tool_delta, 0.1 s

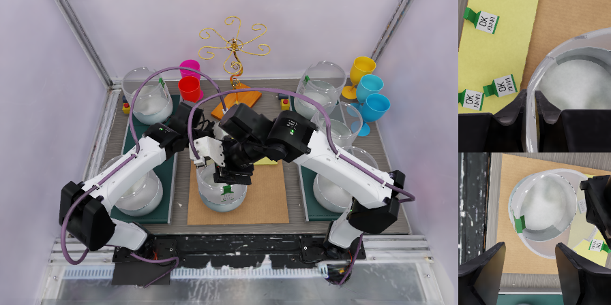R -20 646 308, -60 80 3, -13 -13 98, 55. L -43 762 439, 72 66 23, 23 9 -97, 8. Camera 955, -2 87 49, 100 2 0

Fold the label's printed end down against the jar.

R477513450493492513499 L529464441525498485492
